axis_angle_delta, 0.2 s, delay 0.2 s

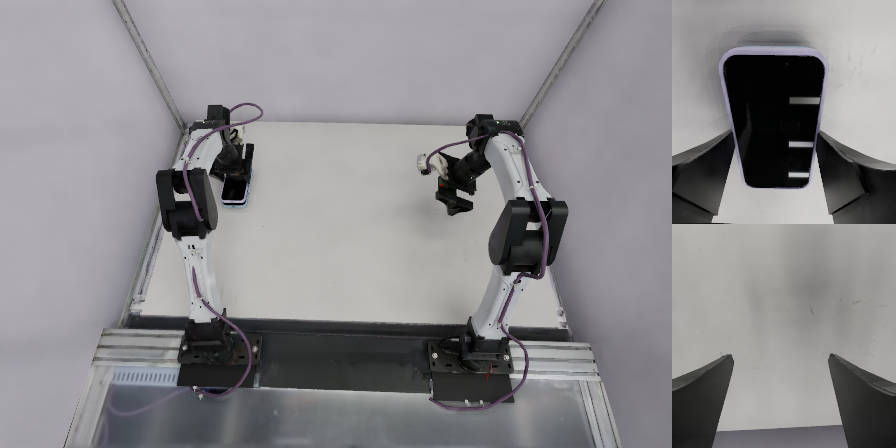R 383 -269 137, 4 39 -92, 100 -10 0, 90. L 501 343 42, 33 0 -94, -1 -100 0, 75. Camera -168 14 949, 49 2 -87, 3 -100 0

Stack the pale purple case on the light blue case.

right position: 0.0 0.0 0.0; rotation: 0.78 0.62 -0.10 0.1; gripper: 9.0
left position: -0.3 0.0 -1.2; rotation: -0.06 1.00 -0.01 1.6; gripper: 9.0
